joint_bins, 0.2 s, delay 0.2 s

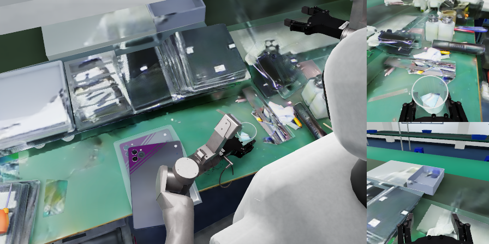R joints -15 29 28 -125 28 41 25, 469 -336 277, 93 26 -26, 27 -96 -2, 70. L joints 8 13 30 -99 9 9 -48, 306 -108 47, 20 -92 -34, -98 -21 0, 48. Camera -5 251 846, 47 -23 -85, -45 -89 0

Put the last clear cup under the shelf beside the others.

122 132 122 131 127 118 138 230 140 133 117 120 125 127 137 170
